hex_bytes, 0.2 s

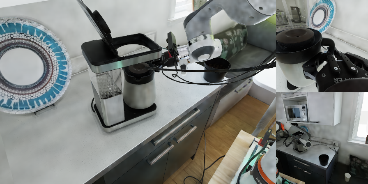R 18 447 729, -94 31 10, 8 -7 99, 18. Camera 810, 0 64 76, 100 0 0

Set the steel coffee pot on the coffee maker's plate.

7F27DC8508287F97F6FF7
